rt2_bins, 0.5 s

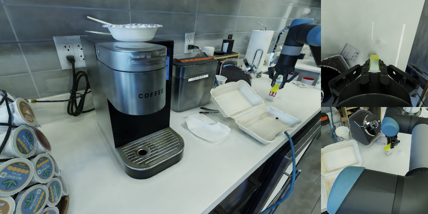R 662 -327 91, 0 -1 -100, -100 -9 0, 27. Camera 361 625 377, 72 -50 -48, -56 -83 2

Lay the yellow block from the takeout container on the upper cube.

0 128 128 128 128 128 128 116
